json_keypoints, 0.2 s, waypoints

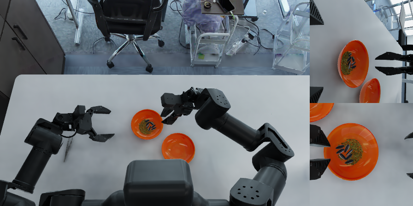R 416 -53 82, -6 46 -88, 99 12 0, 24. L 401 175 63, 17 -85 -50, -98 -19 0, 108. Camera 11 3 1150, 41 -1 -91, -2 -100 0
{"right": {"points": [423.1, -108.8, 188.3, 394.2, -55.8, 82.2, 438.0, -50.6, 82.0]}, "left": {"points": [381.4, 277.3, 123.5, 338.8, 163.0, 63.4, 464.1, 187.8, 63.2]}}

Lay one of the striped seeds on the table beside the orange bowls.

{"right": {"points": [423.3, -108.4, 188.6, 395.1, -55.5, 82.6, 436.8, -50.4, 82.3]}, "left": {"points": [381.7, 277.3, 123.4, 339.0, 163.0, 63.4, 464.4, 187.6, 63.3]}}
